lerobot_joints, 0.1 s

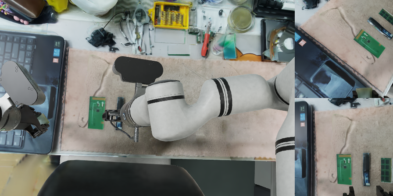R joints 75 94 -142 -108 -108 -76 282, 201 8 109, 0 22 -98, 0 -98 -22, 46. L joints -17 -69 122 127 111 77 -186, 185 206 86, 1 -23 -97, -78 -61 13, 30. Camera 156 11 862, 13 -10 -99, 4 -99 10
{"right_j1.pos": 74.6, "right_j2.pos": 94.4, "right_j3.pos": -142.2, "right_j4.pos": -108.3, "right_j5.pos": -107.9, "right_j6.pos": -75.6, "right_j7.pos": 282.4, "right_grip.pos": 73, "left_j1.pos": -17.0, "left_j2.pos": -68.7, "left_j3.pos": 121.6, "left_j4.pos": 126.6, "left_j5.pos": 111.4, "left_j6.pos": 77.1, "left_j7.pos": -186.0, "left_grip.pos": 48}

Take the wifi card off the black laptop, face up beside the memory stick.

{"right_j1.pos": 68.6, "right_j2.pos": 89.7, "right_j3.pos": -141.5, "right_j4.pos": -112.4, "right_j5.pos": -109.1, "right_j6.pos": -71.6, "right_j7.pos": 278.8, "right_grip.pos": 72, "left_j1.pos": -14.8, "left_j2.pos": -68.2, "left_j3.pos": 119.6, "left_j4.pos": 123.6, "left_j5.pos": 107.1, "left_j6.pos": 72.9, "left_j7.pos": -178.5, "left_grip.pos": 38}
